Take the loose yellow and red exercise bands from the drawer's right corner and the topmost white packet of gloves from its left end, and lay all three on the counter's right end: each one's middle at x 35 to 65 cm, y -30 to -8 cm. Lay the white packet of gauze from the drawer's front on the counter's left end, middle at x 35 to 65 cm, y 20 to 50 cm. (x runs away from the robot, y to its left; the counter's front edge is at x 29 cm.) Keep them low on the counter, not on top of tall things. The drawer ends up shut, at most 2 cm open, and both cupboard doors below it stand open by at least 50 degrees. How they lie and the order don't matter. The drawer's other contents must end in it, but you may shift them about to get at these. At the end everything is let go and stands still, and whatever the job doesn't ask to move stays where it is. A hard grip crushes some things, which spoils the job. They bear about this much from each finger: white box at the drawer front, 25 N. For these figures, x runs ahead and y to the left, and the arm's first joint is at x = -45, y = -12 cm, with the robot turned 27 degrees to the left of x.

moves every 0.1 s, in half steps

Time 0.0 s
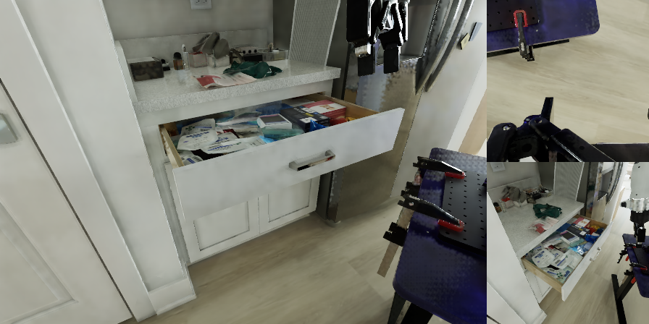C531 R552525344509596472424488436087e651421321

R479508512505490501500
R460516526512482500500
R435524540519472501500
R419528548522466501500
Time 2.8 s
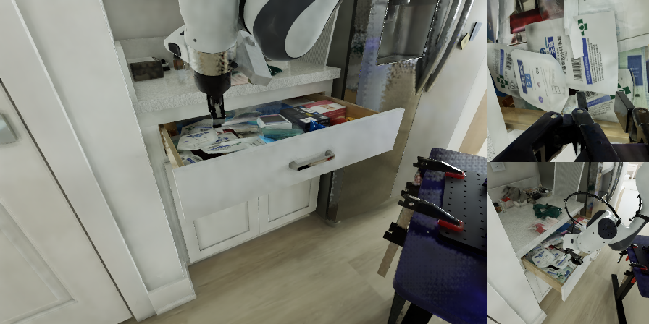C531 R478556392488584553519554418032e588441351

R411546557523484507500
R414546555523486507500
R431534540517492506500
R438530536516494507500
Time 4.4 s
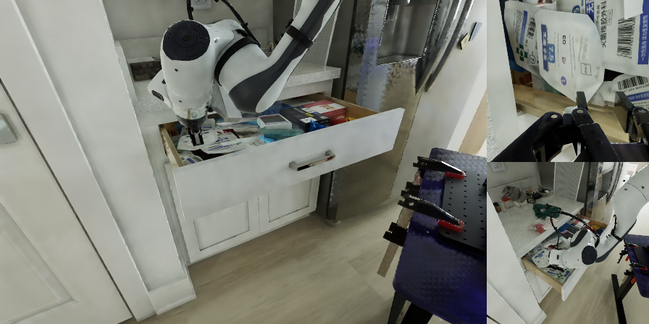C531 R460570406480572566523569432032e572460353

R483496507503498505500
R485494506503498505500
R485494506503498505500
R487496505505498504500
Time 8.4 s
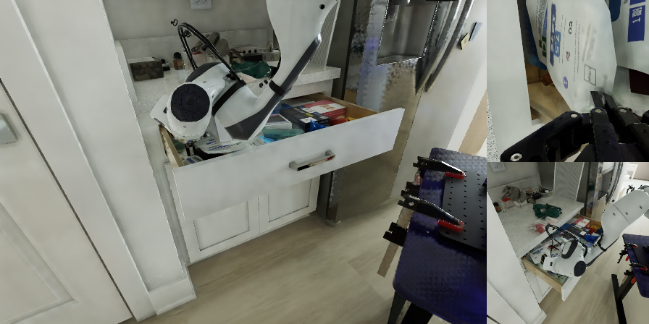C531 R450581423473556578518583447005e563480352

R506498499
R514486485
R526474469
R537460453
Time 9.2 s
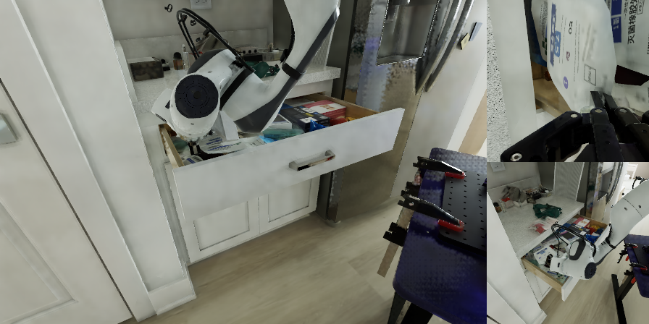C531 R455574413473555579518584448005e566467346

R572400453500502500495
R574386461502500499495
R577378464503500501495
R568392469
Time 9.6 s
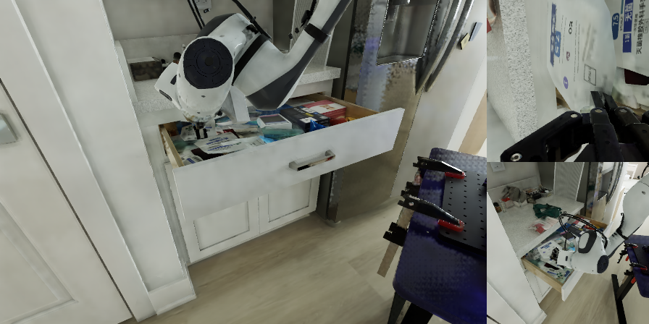C531 R463559408473553580517585449005e573454342

R561410474
R544442481
R530468487
R517486493
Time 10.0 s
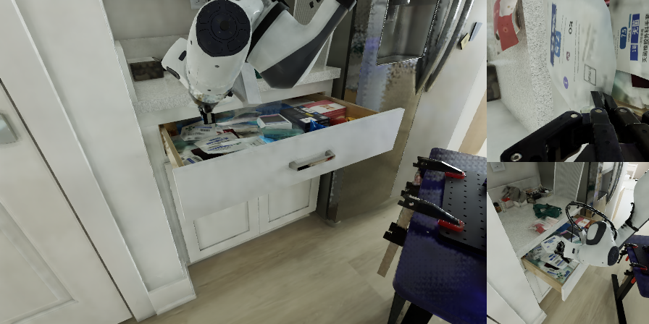C531 R469550406473553580516585449005e580445341

R507494496
R501494495
R498492497
R498492497
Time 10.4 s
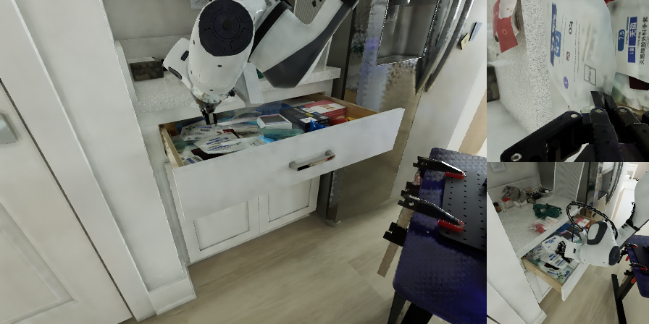C531 R470550405473553580516585449005e581445341

R499492498
R499496498
hold
hold
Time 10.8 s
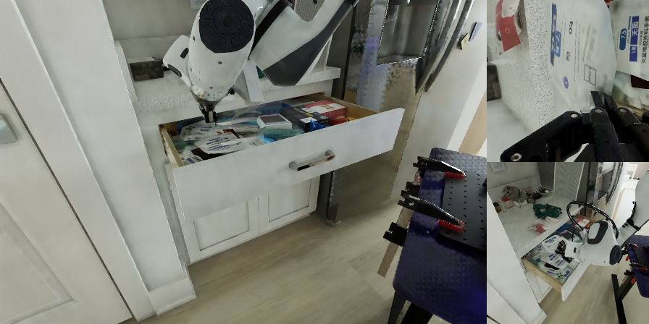C531 R470549405473553580516585449005e581444341

hold
hold
R513482511503502501495
R528460521504504500495
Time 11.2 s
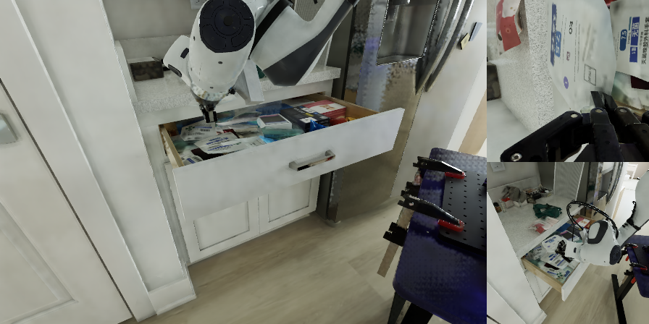C531 R470549405473553580517585450005e582443341

R548434534507506500495
R563414544508508502495
R569412547508508502495
R572420548508506502495
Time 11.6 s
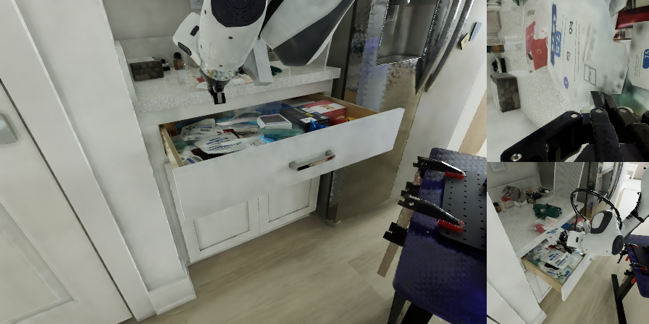C531 R477537412475549584514587453005e588438341

R572436551505506501495
R572450555504506500495
R570464563503506501495
R567472570503506501495
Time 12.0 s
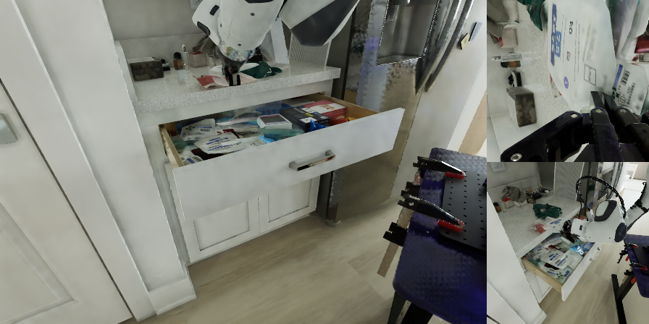C531 R487529421478546586513589455005e596432342

R564482574501506502495
R560488574
R555492574498504504495
R552494574496504505495
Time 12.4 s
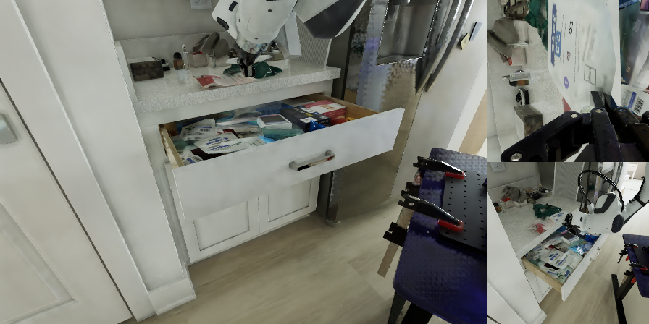C531 R498527433482545588512589457005e600430344

R551494572497504506495
R550494573497504506495
R550494573497504506495
R550492573497504506495
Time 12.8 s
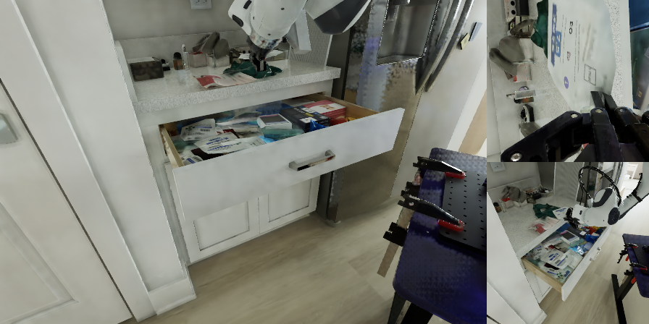C531 R507526444485544589511590457005e603429347

R550492573497502506495
R550492573497502506495
R550492573498504508495
R548492574498504508495
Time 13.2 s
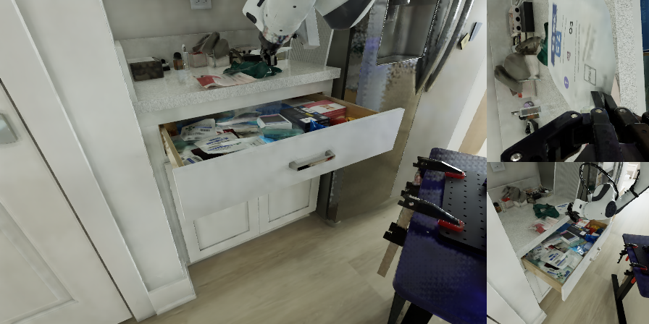C531 R516524456488543589510590458005e605429350

R548494574498504508495
R546494575498504508495
R546492578498504508495
R544490579498502508495
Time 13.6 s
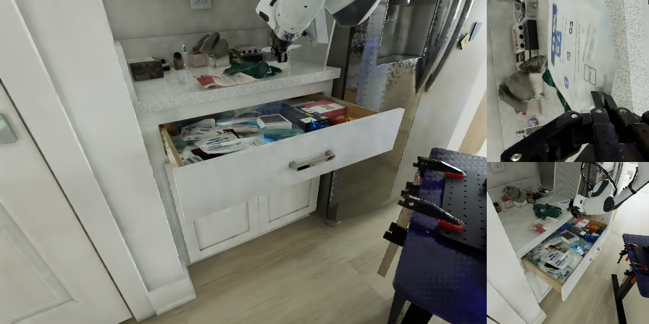C531 R525524466491543590509590458005e607429353

R540486583498502508495
R539486586500502507495
R535488588500502507495
R532492590500502507495
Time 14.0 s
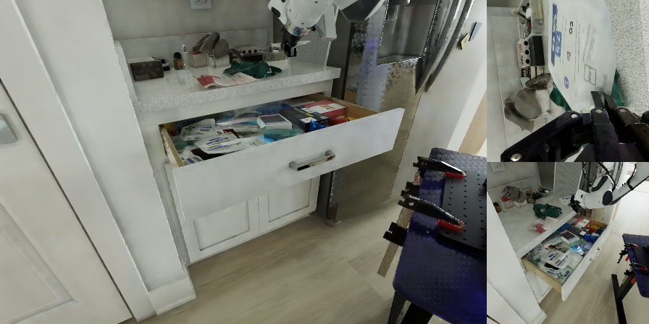C531 R535522477492543590507590457005e609429356

R526498596500502507495
R522504601501502506495
R516510606501500506495
R513514609
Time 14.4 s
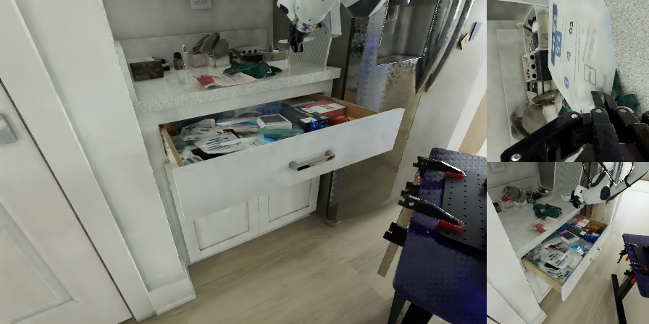C531 R542520489494542590506591458005e609430360

R507518612501498506495
R504520614501498506495
R496524616503496505495
R492526616503496505495
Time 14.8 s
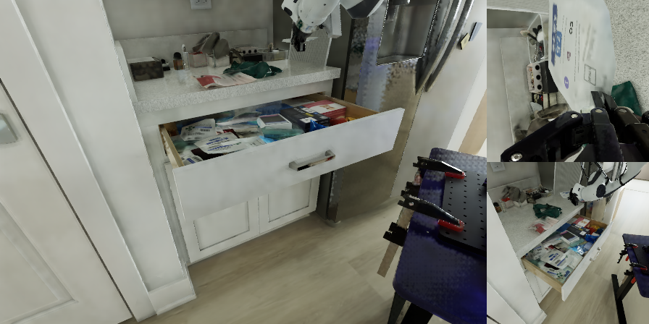C531 R547521502494541591505591459005e606435367

R484530619501494506495
R479534619501492506495
R473538620501490506495
R470542619501490506495
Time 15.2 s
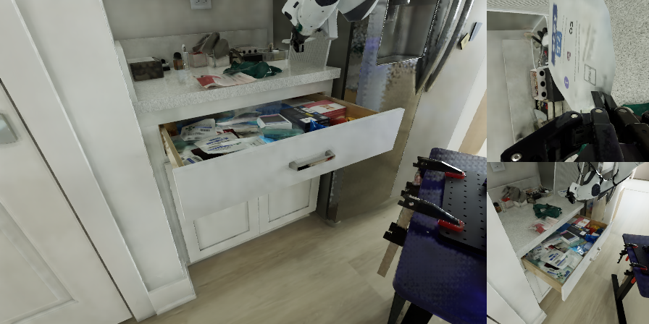C531 R549523517493540592506592461005e602443375

R465544618501490506495
R462546617501490506495
R462548617501488506495
R462550617501488506495
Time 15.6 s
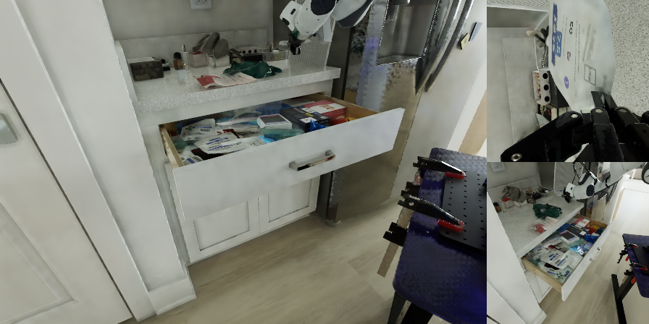C531 R548526531491538592507593463005e600454386

R462556613499490505495
R460562609499490505495
R461554581499490505495
R460558570499490505495
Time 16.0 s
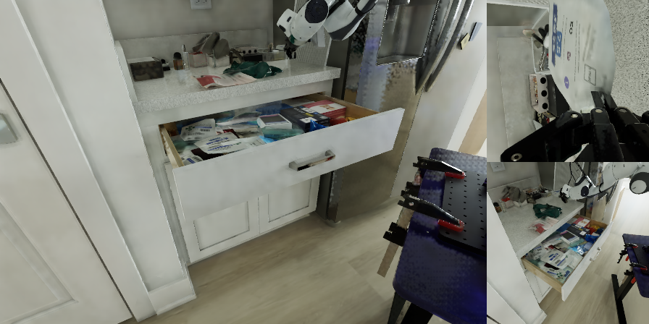C531 R546531543490538592507593463005e601468395

R461554560500492507495
R466544548500492507495
R470544543500492507495
R473542541500494507495
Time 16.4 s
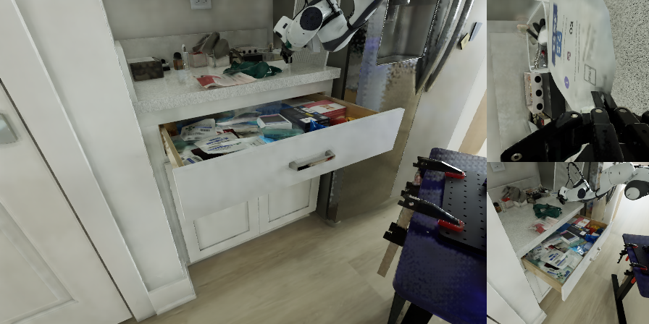C531 R543536549488538592508593463005e602477400

R476540537500494507495
R482534532500496507495
R488526523501496506495
R492520518501498506495
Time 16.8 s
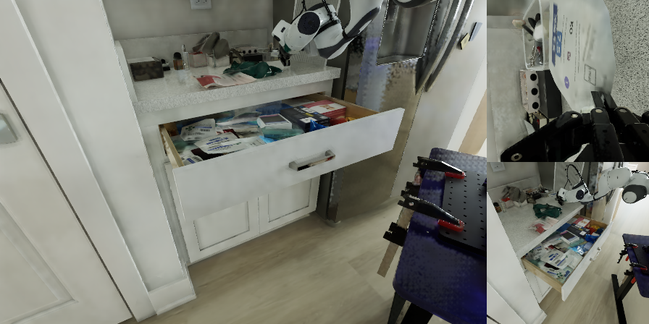C531 R541539551487538592508593463005e603483403

R492516514500498507514
R494514513500498507511
R495516512499498505511
R496514509
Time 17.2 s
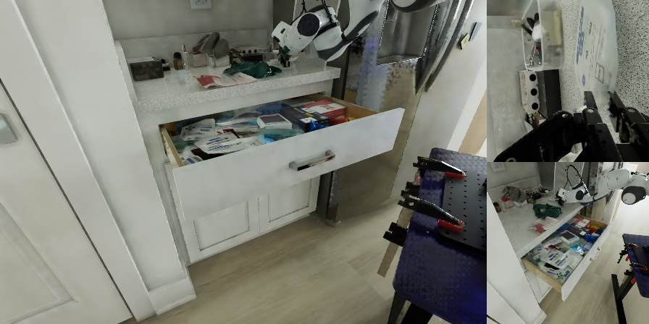C531 R541541552487538592508593463017e604486404

R495508507
R493498504
R491492501
R495492499
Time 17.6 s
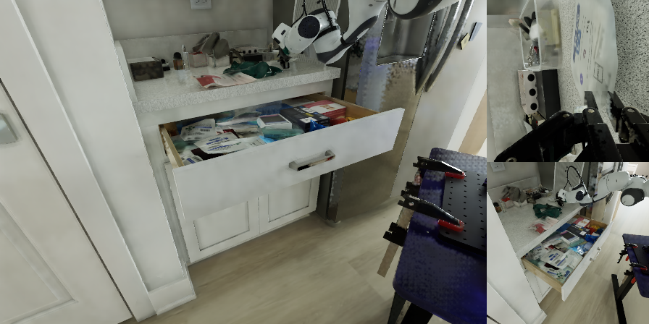C531 R540541554485537592506593463016e605489405

R496494498
hold
R502502496
R503510494496500500500
R504514491493500500500
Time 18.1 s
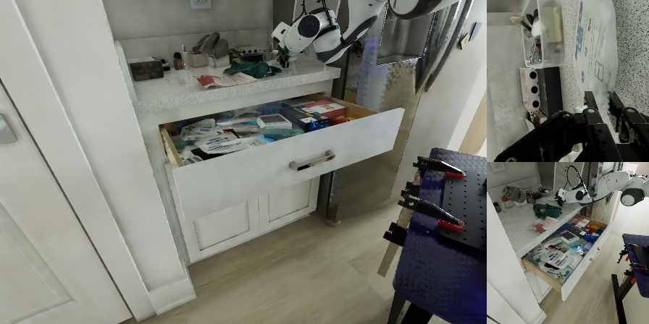C531 R540541553485537591506593463016e605489405

R505518488490502499500
R506524487489502497508
R510526485489502497508
R511524484489502497506
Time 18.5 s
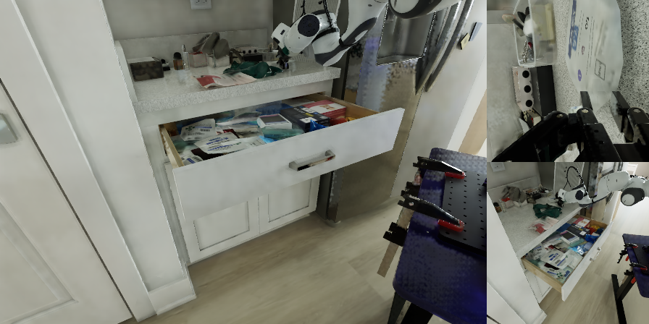C531 R539543553484541590507591460024e605489405

R511518487492502498500
R509510488492502498500
R510506489495502499500
R508504490495502499500
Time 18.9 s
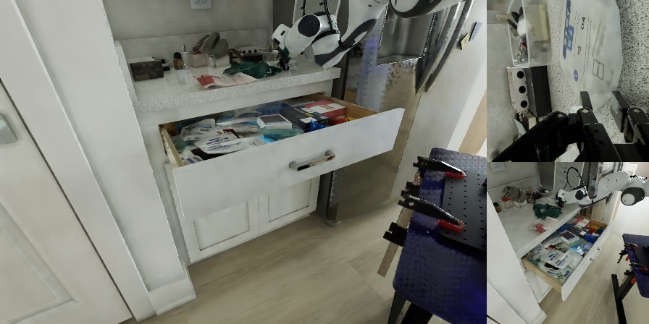C531 R540544552484542589507591459024e605489405

R508504490
R508504490
R508504490
R508502490
